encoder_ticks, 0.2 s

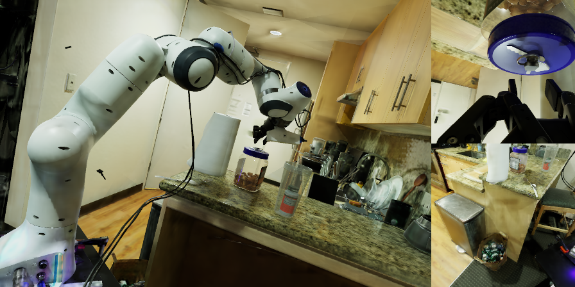R joints -27 29 27 -79 35 124 -86, 786 48 217, 40 63 -67, -88 47 -7, 40. Camera -211 -669 341, 71 69 -15, 70 -66 26
1739,2374,2352,1144,2450,3459,1075,40

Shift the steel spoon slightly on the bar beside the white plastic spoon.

1719,2206,2346,959,2483,3517,1138,80
